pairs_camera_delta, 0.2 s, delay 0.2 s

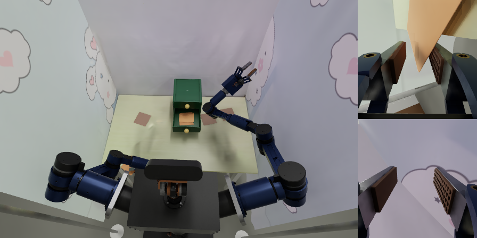R 397 -283 1115, 70 -66 -27, 70 55 46, 46. L -288 323 1290, -90 17 40, 43 50 75, 28. Camera 1282, -1 -52 -85

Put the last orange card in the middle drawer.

R: position x=-3 y=+0 z=+1 rotation rx=-0.1 ry=-0.4 rz=-0.3 grip=-1 | L: position x=-5 y=-10 z=-15 grip=-20
